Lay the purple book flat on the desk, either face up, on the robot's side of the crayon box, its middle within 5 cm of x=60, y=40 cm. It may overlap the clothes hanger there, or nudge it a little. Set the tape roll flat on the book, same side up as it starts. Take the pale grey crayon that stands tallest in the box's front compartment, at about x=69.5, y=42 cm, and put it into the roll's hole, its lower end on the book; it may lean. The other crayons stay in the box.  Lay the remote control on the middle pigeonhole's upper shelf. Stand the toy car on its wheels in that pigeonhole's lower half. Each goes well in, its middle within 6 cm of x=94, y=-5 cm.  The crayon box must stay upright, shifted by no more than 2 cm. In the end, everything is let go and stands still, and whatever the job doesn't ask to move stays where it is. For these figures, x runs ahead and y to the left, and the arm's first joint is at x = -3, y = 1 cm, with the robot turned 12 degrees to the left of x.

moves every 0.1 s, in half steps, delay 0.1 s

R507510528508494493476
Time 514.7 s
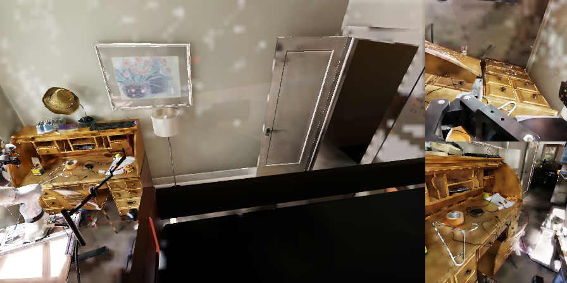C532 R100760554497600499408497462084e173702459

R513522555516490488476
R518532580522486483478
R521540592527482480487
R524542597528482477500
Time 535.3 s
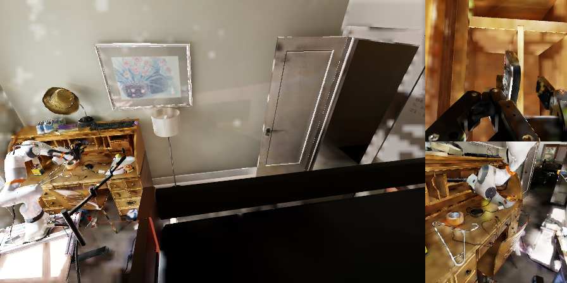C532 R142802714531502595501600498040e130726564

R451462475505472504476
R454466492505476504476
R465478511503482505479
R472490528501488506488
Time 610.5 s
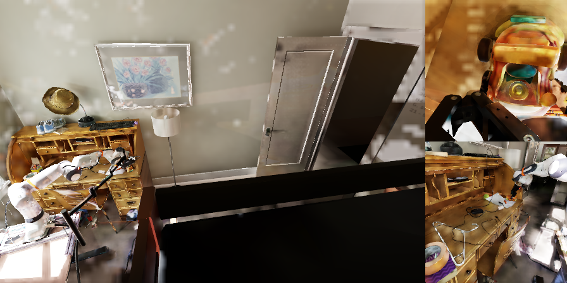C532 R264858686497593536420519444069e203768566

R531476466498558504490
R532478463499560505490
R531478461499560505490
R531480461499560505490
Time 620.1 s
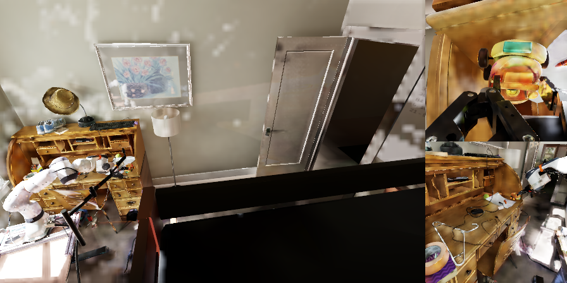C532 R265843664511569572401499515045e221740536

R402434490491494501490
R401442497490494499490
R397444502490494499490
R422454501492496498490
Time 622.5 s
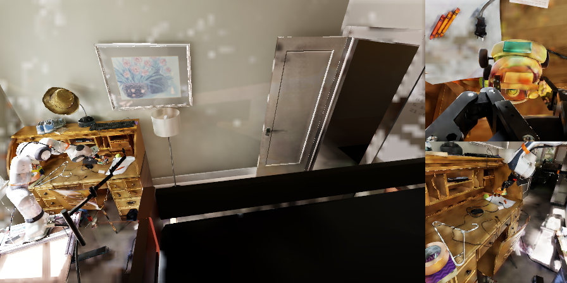C532 R198819673502582557400500503045e174706547

R410480513500488500490
R408480516503488501490
R397480522504488500490
R418482517503490498490
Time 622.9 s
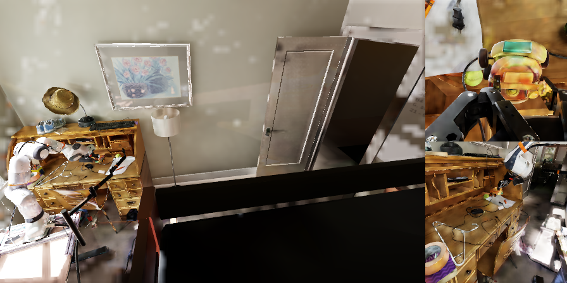C532 R187818675499582558400499500045e170706548

R414482522506492499490
R411480526508492498490
R402480534510492497490
R421484527508492498490
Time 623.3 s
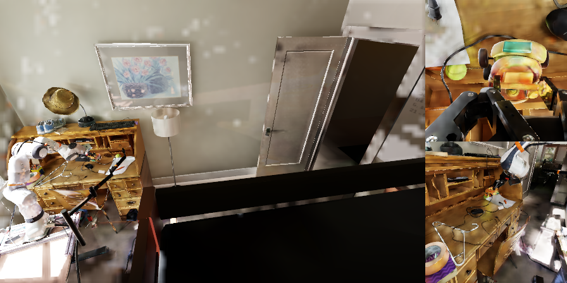C532 R175816679498580560400499499045e165706549

R416484530508492498490
R414484536509490499490
R404484542511490498490
R420488537509492499490
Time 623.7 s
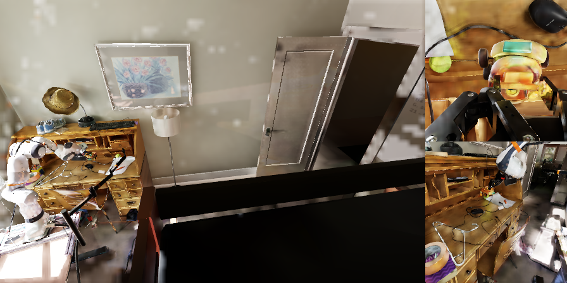C532 R166814682497578562400499497045e161706550

R416490542511492498490
R413492546511492498490
R409494550511492498490
R419496544509492499490
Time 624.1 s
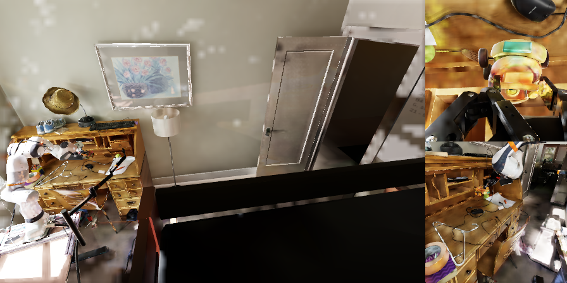C532 R156811685496576565400499495045e157707551

R426498543509492499490
R434498538508492498490
R440498537508492498490
R444500535508494498490
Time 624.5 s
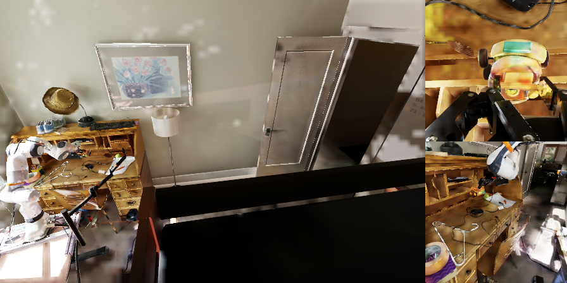C532 R148810689495574567400499494045e153708553

R448500530506494499490
R453502527506494499490
R457502525506494499490
R461502525506494499490
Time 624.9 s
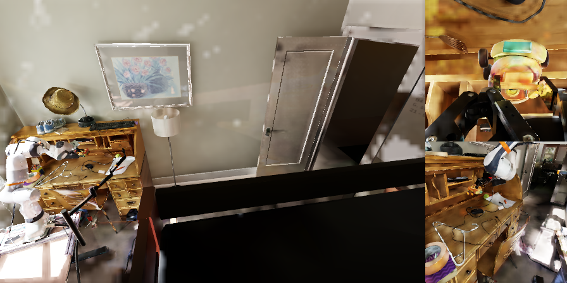C532 R143810691495573569400499493045e151709554

R460504523504494500490
R460504523504494500490
R464504521504494500490
R469504518503494498490
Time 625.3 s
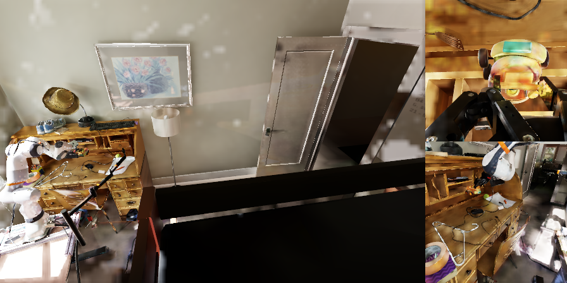C532 R141809692494572569400499493045e150710555

R472504516503494498490
R474504515
R476506514
R476506514
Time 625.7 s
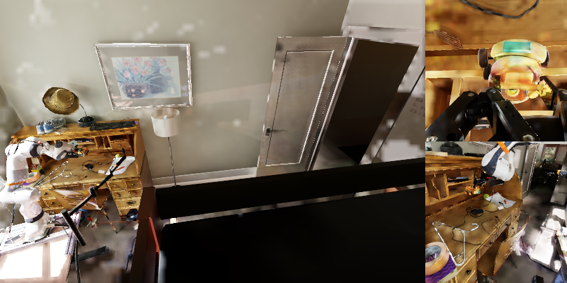C532 R141809692494572570400499492045e150710555

R477506513
R483504510
R490502506
hold
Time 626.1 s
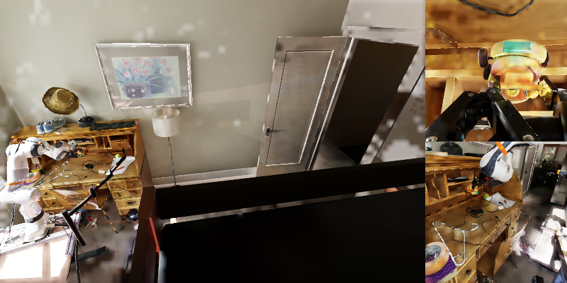C532 R137810694493571570400499491045e149711556

hold
R503498498
R505498497
R503498498
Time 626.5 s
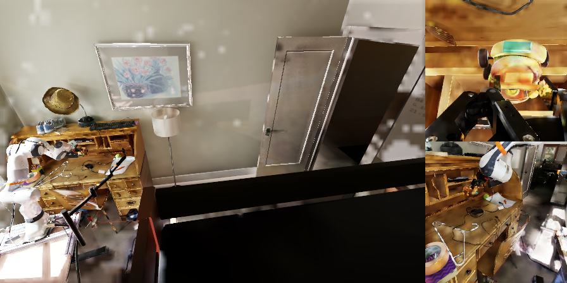C532 R138810694493571570400500490045e149712557

R502498496
hold
R498498497
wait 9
R498502508502494499490
R497506518508486498490
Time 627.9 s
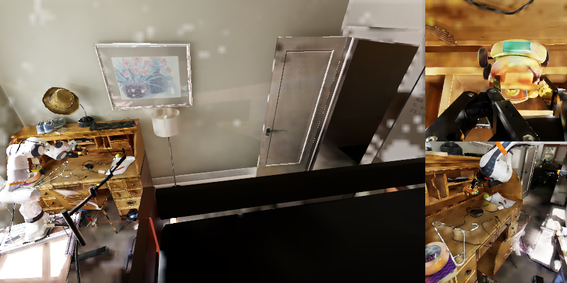C532 R138810694493571570401500490045e151712557

R497508534510484497490
R501514550510486497490
R502518568508492498490
R494520582506496499490
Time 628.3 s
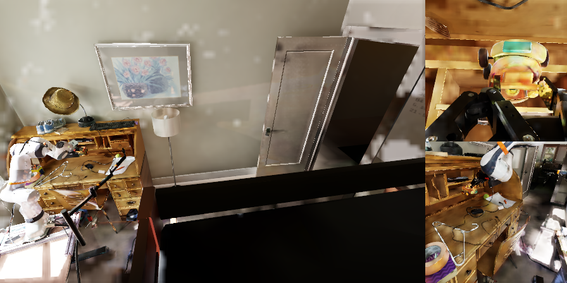C532 R137809697489569572402502482045e155714559

R486520589
R484522592
R484520592
R485518587
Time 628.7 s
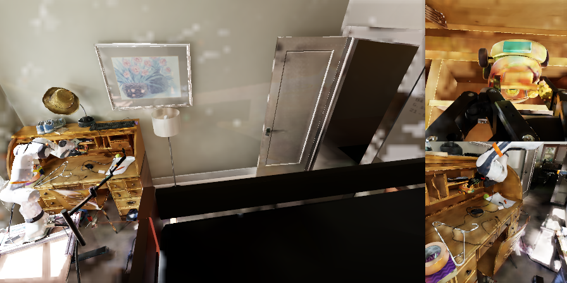C532 R135810707488568573402503481045e153719564

R490518570
R492518562
R493518555
R494518550
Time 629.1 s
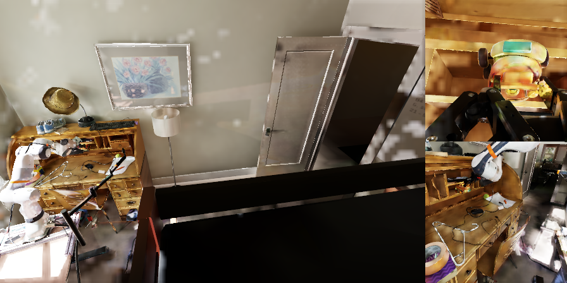C532 R134810714487567573402503480045e150724567

R494518545
R494518538
R495518535
R494520534
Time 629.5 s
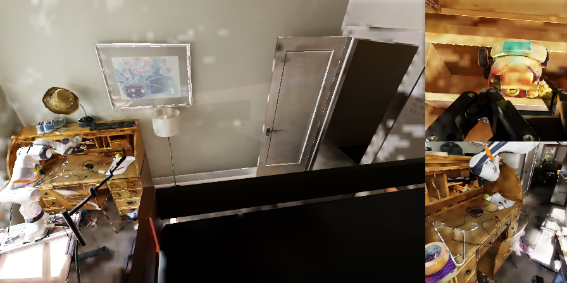C532 R134810718487567573402503480045e149727569

R494520534
R494520534
R495520528
R497518523
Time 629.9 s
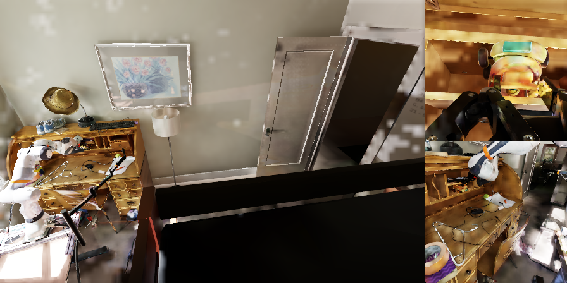C532 R133810721487567573402503480045e148729571

R497518518
R497518515
R498518513
R498518513
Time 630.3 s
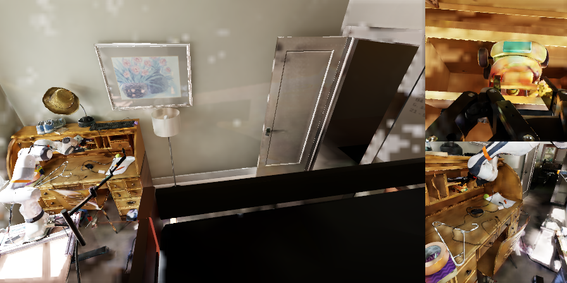C532 R133810722487567573402503480045e148731571

R497516511
R498512508
R499508505
R500508500
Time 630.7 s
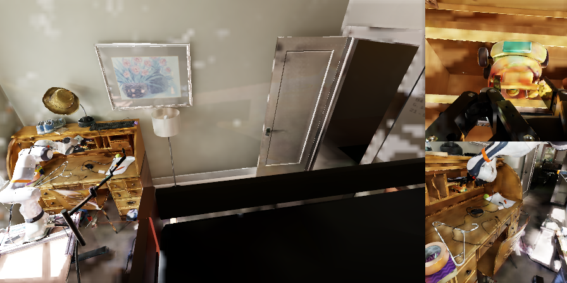C532 R133811723488567574402503481045e147733572

R501508497
R501508495
R501508495
R501508495
R501508495
R501508495
R501508495
R501508495497498499540
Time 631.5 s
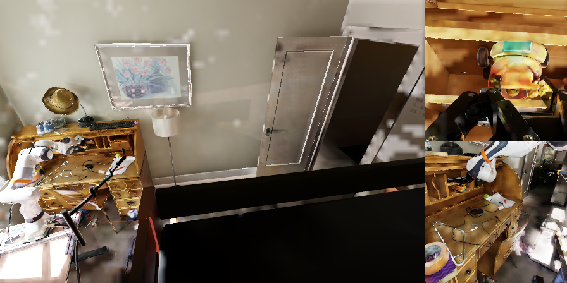C532 R133812724488567574402503482045e147733572

R501508495497498499540
R501506495497498499540
R502498496500500500533
R502488499502500499525
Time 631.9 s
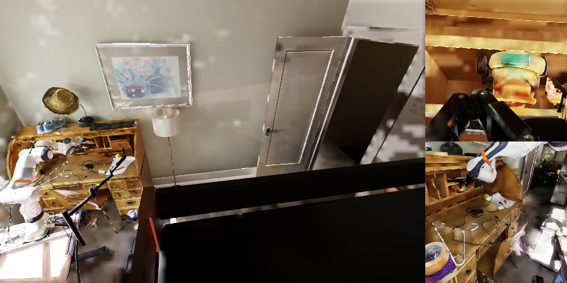C532 R133815723488568572402502481068e147734573

R503482501504500500517
R506480478504500500509
R509478456
R510478430
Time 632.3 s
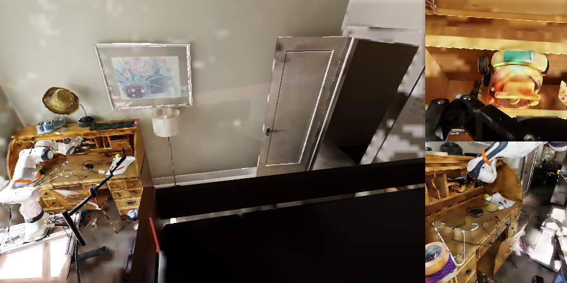C532 R134814722488567573402502482084e148732572

R510480413
R508480414
R507480420
R505480428
